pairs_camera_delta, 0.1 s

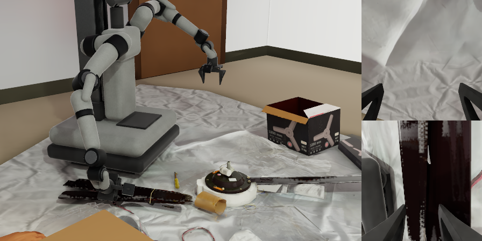R -248 276 1668, 29 33 90, -17 94 -29, 38. L 167 -207 2279, 0 94 34, -94 -11 33, 89. Camera 896, 0 -94 -34

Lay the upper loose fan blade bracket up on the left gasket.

R: position x=-3 y=+1 z=+2 rotation rx=-0.1 ry=+0.0 rz=+0.2 grip=+1 | L: position x=+0 y=+0 z=+0 rotation rx=+0.0 ry=-0.1 rz=+0.0
